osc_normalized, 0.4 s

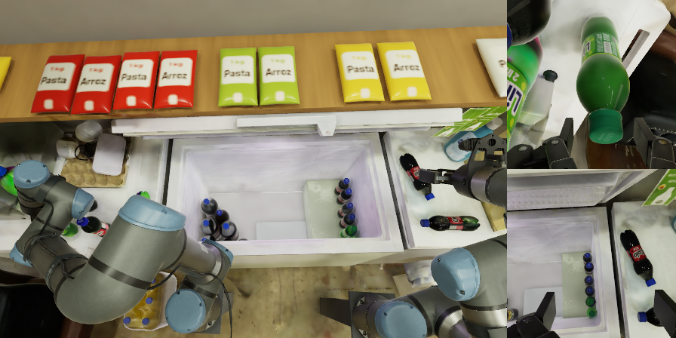R 373 -363 928, 50 0 -87, 2 -100 2, 87. L 245 839 707, -22 48 -85, -91 -41 0, 56. Camera 66 84 1634, 39 5 -92, 5 -100 -3

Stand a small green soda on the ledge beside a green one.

[0.000, 0.000, 0.000, 0.000, 0.000, 0.000, -0.99, -0.002, 0.007, -0.018, 0.004, -0.001, 0.000, 0.53]
